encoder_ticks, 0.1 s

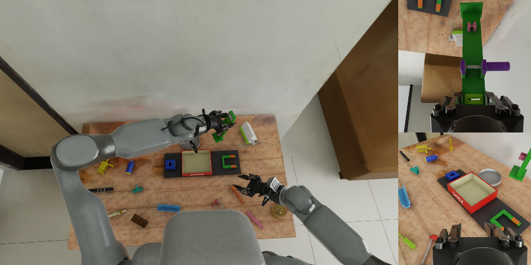R joints 42 -15 -99 130 53 -23 -24, 349 -201 158, 42 58 -70, 81 -58 0, 47. L joints 128 73 -87 -92 79 -10 -1, 572 -180 323, 39 -71 -58, 91 38 14, 40. Camera 48 -18 1272, 44 -2 -90, -4 -100 0
2523,1878,921,3525,2647,1781,1777,47,3500,2877,1063,1002,2947,1931,2038,40

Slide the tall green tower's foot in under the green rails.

2523,1878,921,3525,2647,1781,1777,47,3528,2878,1047,1015,2972,1934,2009,0
